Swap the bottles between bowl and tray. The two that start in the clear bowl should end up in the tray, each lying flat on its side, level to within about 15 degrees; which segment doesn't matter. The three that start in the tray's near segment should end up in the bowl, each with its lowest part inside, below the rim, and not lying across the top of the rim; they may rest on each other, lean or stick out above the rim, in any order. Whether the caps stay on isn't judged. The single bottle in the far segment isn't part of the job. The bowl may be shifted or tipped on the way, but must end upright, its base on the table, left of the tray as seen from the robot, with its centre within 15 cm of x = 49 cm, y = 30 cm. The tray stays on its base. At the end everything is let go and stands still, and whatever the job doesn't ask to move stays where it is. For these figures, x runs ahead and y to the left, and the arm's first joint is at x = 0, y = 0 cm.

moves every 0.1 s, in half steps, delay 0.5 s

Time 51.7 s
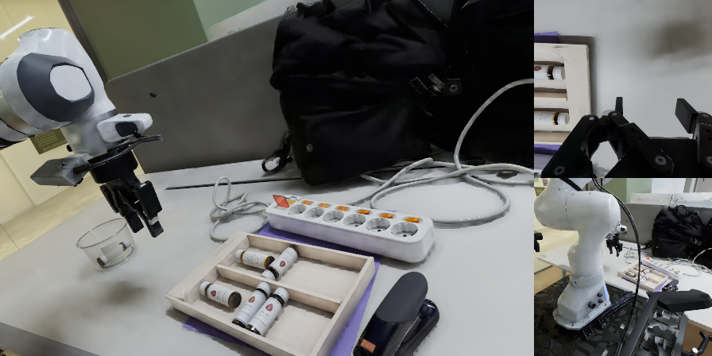C522 R424565380500600500420500559064e418409310

R554500459
R554502459
R554502459502498502500
R554500459
R554500459
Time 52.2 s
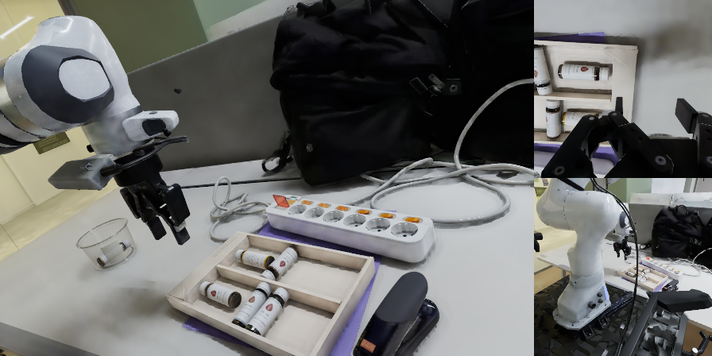C522 R439566369500600499419501559064e424407306

R550502458
R550502458500498500500
R548502462
R541500470
R530500475
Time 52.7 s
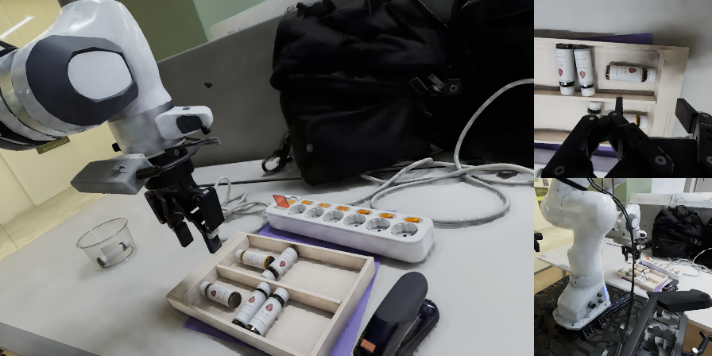C522 R454567358500600500419500558064e430406303

R515500485
R513500489
R513500489
R519500486
R515500487
